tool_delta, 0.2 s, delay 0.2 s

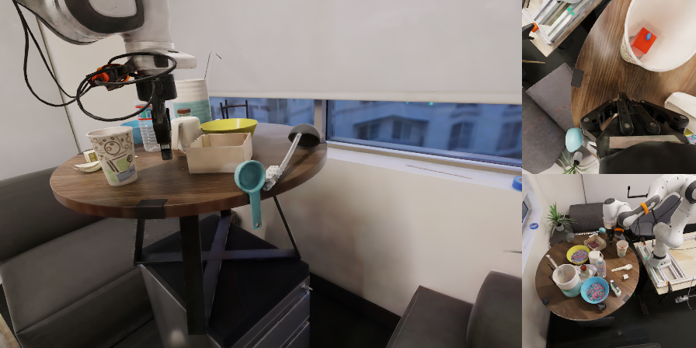R -215 165 567, -2 100 -1, -29 0 96, 5. Camera 223, -2 37 93, 100 6 0

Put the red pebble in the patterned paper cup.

R565514375500498473495
